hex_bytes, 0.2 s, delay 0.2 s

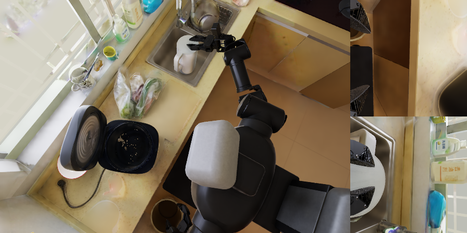R 89 928 729, -84 40 37, 41 0 91, 38. L -19 1031 -246, -45 79 42, 55 -13 82, 92. Camera 1050, 0 97 26, 100 0 0

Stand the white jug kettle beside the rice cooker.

7EC7528207728217D3997800800800800800800000
